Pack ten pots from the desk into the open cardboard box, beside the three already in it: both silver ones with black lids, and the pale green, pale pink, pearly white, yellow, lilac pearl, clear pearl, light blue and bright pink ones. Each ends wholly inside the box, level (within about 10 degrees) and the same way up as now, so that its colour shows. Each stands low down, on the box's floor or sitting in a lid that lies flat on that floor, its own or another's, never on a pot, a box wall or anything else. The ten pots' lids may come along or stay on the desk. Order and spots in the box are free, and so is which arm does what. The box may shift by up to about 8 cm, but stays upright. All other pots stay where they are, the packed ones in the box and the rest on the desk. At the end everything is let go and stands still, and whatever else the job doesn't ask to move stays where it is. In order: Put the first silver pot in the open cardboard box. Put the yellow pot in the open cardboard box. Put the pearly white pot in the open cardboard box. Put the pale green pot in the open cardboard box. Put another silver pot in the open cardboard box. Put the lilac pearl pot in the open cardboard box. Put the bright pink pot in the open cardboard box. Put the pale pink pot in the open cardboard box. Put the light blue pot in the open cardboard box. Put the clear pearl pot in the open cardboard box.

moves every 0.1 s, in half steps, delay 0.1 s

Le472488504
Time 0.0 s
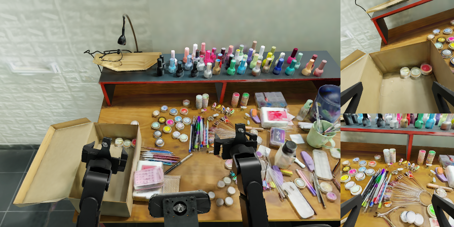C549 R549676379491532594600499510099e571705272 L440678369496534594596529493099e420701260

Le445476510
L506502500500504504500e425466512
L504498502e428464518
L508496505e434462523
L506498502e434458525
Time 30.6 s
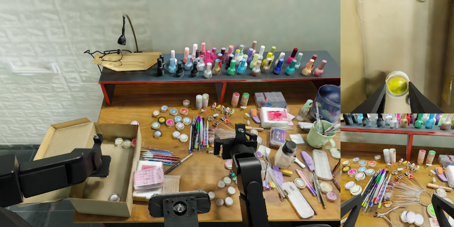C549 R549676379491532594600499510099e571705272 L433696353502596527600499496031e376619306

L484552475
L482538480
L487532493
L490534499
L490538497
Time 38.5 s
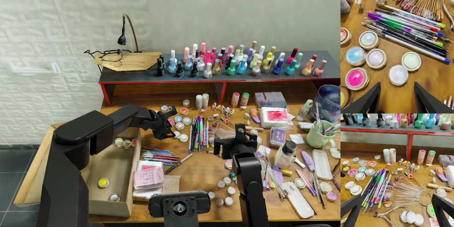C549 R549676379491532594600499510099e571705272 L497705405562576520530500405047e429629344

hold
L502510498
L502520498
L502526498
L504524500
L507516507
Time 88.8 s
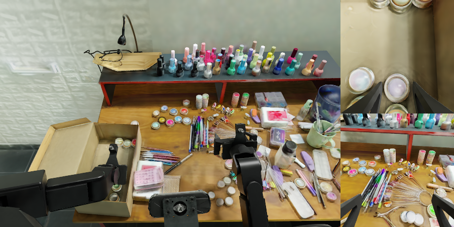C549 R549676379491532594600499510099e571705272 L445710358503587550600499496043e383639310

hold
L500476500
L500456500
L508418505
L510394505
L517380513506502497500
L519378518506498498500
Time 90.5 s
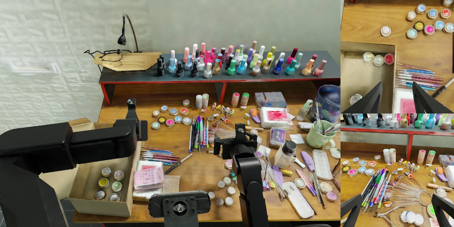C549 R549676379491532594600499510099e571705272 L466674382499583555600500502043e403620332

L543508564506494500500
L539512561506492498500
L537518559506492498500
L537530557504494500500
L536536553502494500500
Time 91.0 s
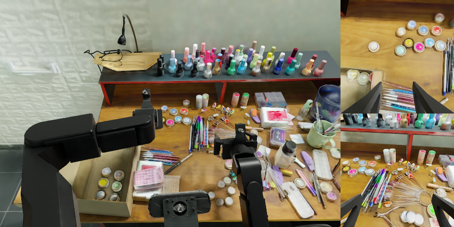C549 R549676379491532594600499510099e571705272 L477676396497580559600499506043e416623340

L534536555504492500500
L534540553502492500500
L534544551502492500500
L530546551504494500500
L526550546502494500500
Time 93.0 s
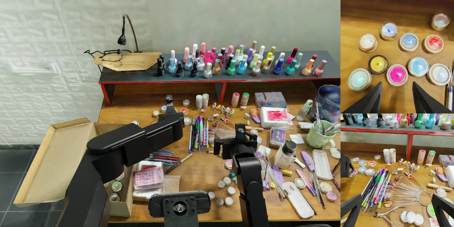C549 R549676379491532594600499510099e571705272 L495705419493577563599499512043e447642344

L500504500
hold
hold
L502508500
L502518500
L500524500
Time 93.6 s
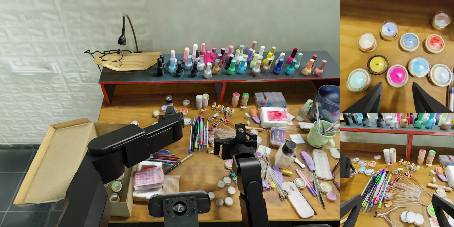C549 R549676379491532594600499510099e571705272 L495706419493577563599499512043e448643343

L498524502
L495518512
L494512520
L492506521
L492502521
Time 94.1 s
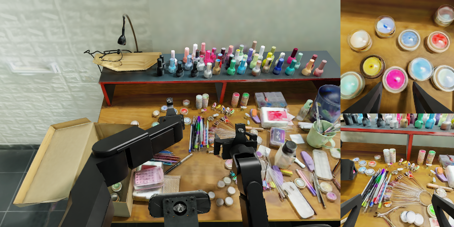C549 R549676379491532594600499510099e571705272 L495711421494577563599499512043e450645343

L491498517
L493496511
L496496506502498500482
L498496504500498500482
L500494504500500500490
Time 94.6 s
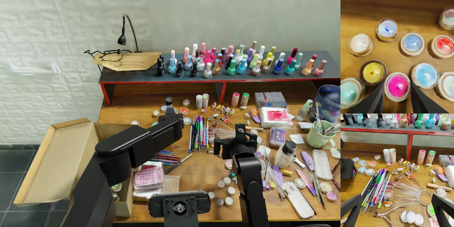C549 R549676379491532594600499510099e571705272 L494712423493577563599499513036e452645343

L500494504502500500490
L500498502500500500490
L500488500
L500476502
L502456502
L504438504
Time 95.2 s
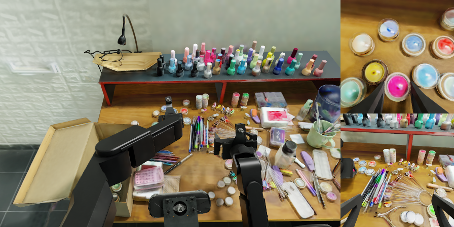C549 R549676379491532594600499510099e571705272 L494710423492578562599500514036e452644343

L492422495
L471412488
L454406474504506500490
L449404462504510500490
L452420452502512500490
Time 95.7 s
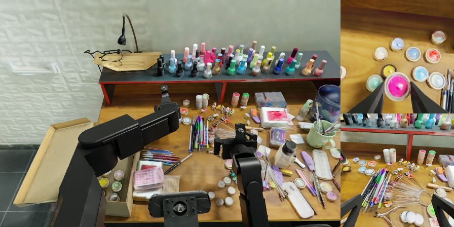C549 R549676379491532594600499510099e571705272 L489691420492577563599499514036e441635345

L456434452500512500490
L479466466498510500490
L493486483
L501502490
L501504492
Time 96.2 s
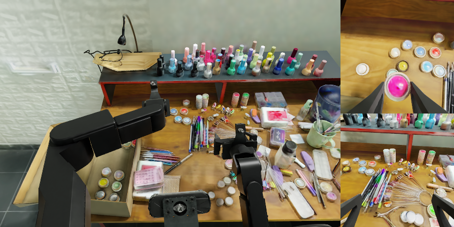C549 R549676379491532594600499510099e571705272 L481681414495576564600499509036e427627343

L503502492
L501502492
L502500494
hold
hold
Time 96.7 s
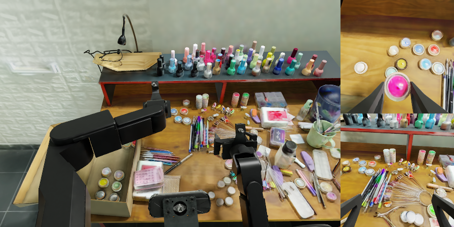C549 R549676379491532594600499510099e571705272 L482681413496577564600499508036e427627343

L496498502
L496498502
L496500502
L496502500
L496500500
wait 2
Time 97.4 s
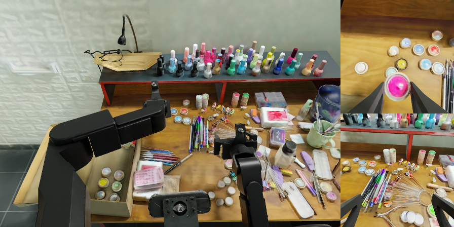C549 R549676379491532594600499510099e571705272 L482681413496577564600499508036e427627343

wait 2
L487490489
L472480478500502500490
L455472466502504500490
L447470460
L450480454500506500490
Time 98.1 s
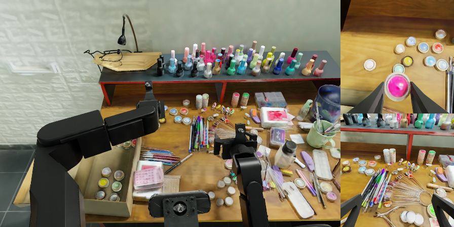C549 R549676379491532594600499510099e571705272 L475677409496577564600499508036e419625341

L456484452500508500490
L452494450500508500490
L452498450500508498490
L450508452
L450516452500506500490
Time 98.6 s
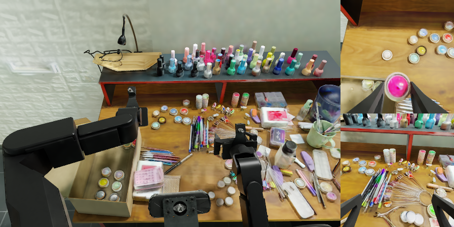C549 R549676379491532594600499510099e571705272 L462674398498577564600499503036e403622332

L456524452500506500490
L452536448498506500490
L454542452
L452542454500504500490
L455546456
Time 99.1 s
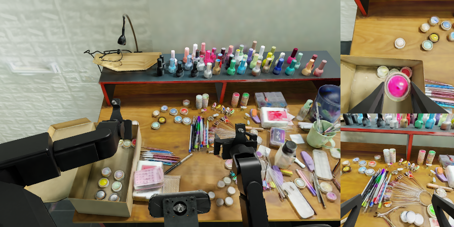C549 R549676379491532594600499510099e571705272 L449679388501577564600499499036e389624321

L455548456498504502490
L457552460
L459552463500504500490
L461560463
L459564463
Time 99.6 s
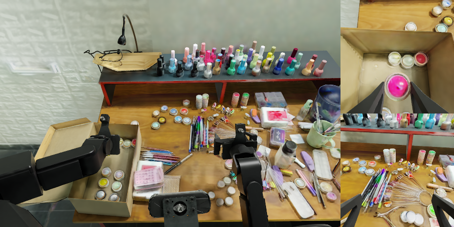C549 R549676379491532594600499510099e571705272 L439689379504576565600498496036e381628311

L476542478
L481542484
L485540493
L477550486
L472536494498496504490
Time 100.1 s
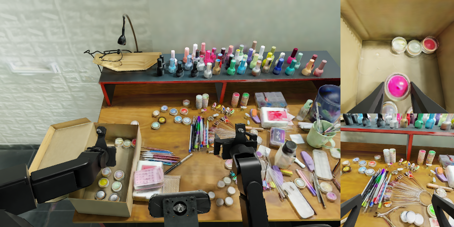C549 R549676379491532594600499510099e571705272 L436699374506576564600497494036e378632305

L478530502
L486530505
L486536501
L492532501
L494528503
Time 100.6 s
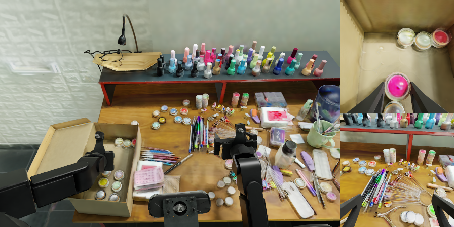C549 R549676379491532594600499510099e571705272 L433704373505577564600498495036e377634304

L494526503
L498528504
L500528504
L502522504
L502516502
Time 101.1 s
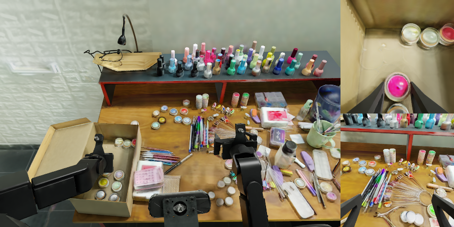C549 R549676379491532594600499510099e571705272 L432707373504577564600498496036e377636303

L504512504
L502512504
L502512504
L502512504
L504510502
L502504502
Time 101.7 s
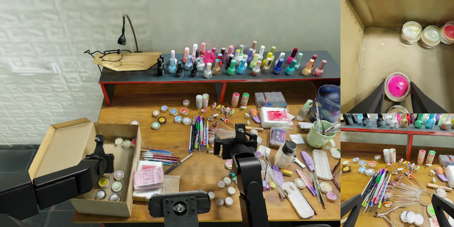C549 R549676379491532594600499510099e571705272 L432709373503577564600499496036e378637304

hold
hold
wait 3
L500500500500500500517
L500500500500500500517
L500500500500500500513
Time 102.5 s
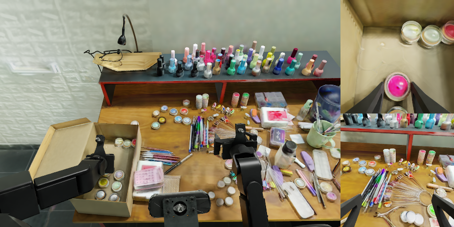C549 R549676379491532594600499510099e571705272 L432709373503577564600499496044e378637304

hold
hold
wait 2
L502480502
L502458502
L510424519
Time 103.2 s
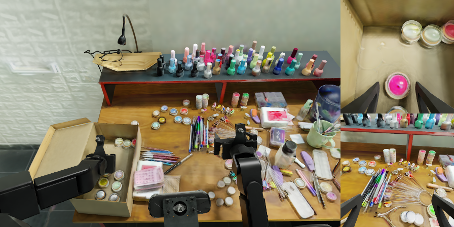C549 R549676379491532594600499510099e571705272 L432709373503578563600499496051e378636305

L523394538500504498500
L529386559494502500500
L536388571486502499500
L546406580484504499500
L527422584484498501500
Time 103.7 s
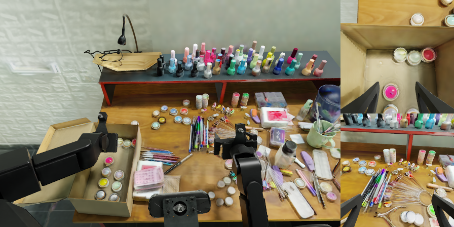C549 R549676379491532594600499510099e571705272 L438688383504584555600499494051e382625312

L516452576482496503500
L516466576486496503500
L518484572484496501500
L518496574484496501500
L514506575486494501500
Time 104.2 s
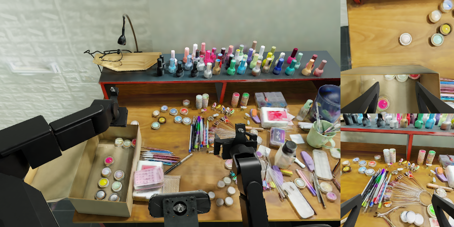C549 R549676379491532594600499510099e571705272 L445680399504591540600499493051e395616327

L514512573486494501500
L513522567486494501500
L509530563488494501500
L506544553490494501500
L502554544490492501500
